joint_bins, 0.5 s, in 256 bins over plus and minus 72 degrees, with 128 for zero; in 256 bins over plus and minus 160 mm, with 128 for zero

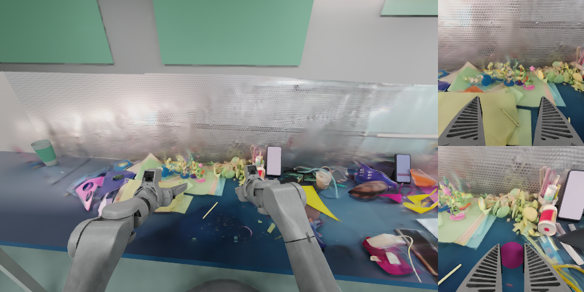R joints -68 6 -15 -115 1 -69 -11, 481 -85 62, 75 7 -65, 12 -99 3, 43. L joints 87 4 -3 -135 -1 57 -7, 438 225 129, 88 -8 -47, -9 -100 0, 119. Base. Camera -117 25 636, 87 0 -50, 0 -100 0

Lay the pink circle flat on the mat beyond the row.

119 124 117 127 134 136 127 85 128 128 128 128 128 128 128 252 128 128 128
